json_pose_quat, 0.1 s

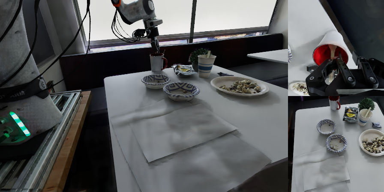R 531 515 98, 19 -15 -97, 43 90 -5, 36. Camera 277 -408 287, 14 88 -46, 98 -18 -6
{"arm": {"position": [0.531, 0.515, 0.098], "rotation": [0.110, 0.215, 0.969, -0.051], "gripper": 0.036}}

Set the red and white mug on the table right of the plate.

{"arm": {"gripper": 0.033}}
